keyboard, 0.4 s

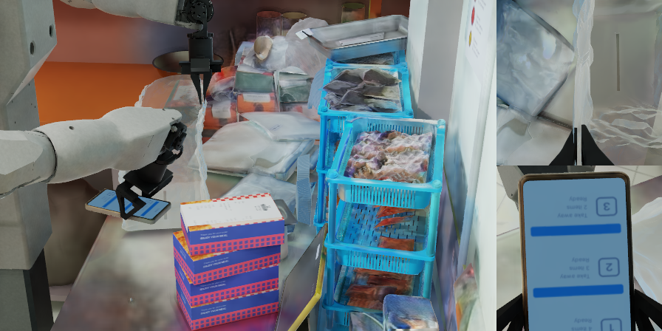R -245 821 1483, -39 90 17, 41 1 91, 88. L -110 674 1737, 2 97 -26, -100 1 -5, 4. Camera 938, 0 44 90, 100 0 0

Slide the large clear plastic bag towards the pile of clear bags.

R> d5 r10 w2 x10 L> d1 r1 w1 x4
